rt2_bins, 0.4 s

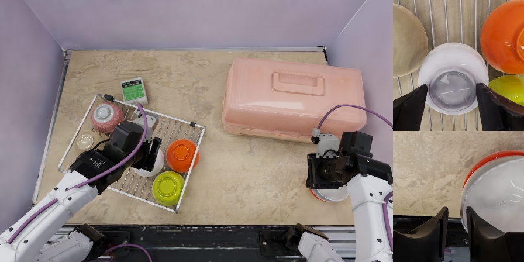R 177 -369 96, 18 3 -98, 2 -100 -2, 23. L 266 155 126, 50 -20 -84, -36 -93 1, 62. Camera 79 -16 847, 34 1 -94, 0 -100 -1

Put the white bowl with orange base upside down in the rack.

0 128 128 128 128 129 128 201 128 128 128 128 127 128 127
